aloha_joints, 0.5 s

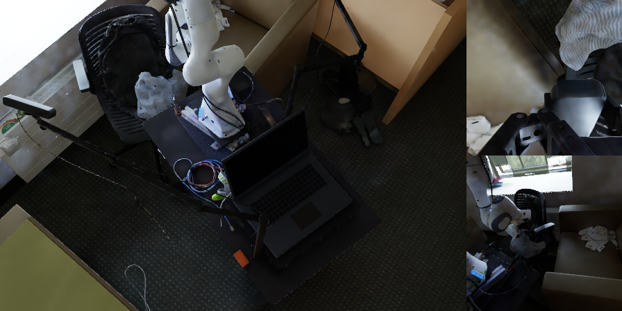R joints -8 30 -1 -160 0 208 4, 401 -75 -14, 29 -7 -96, 25 97 0, 52. Camera -975 583 1856, 37 -26 -90, -56 -83 1
[-0.142, 0.528, -0.026, -2.785, 0.004, 3.622, 0.061, 0.59]

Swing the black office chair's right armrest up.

[-0.132, 0.344, -0.040, -2.799, 0.007, 3.499, 0.054, 0.14]
